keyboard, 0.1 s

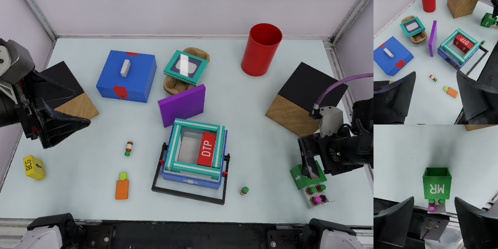R 336 599 177, -8 95 30, 97 1 24, 78. L -217 372 230, 77 37 52, 56 0 -83, 76. Camera 707, -1 89 45, 100 1 0

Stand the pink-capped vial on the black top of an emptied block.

-
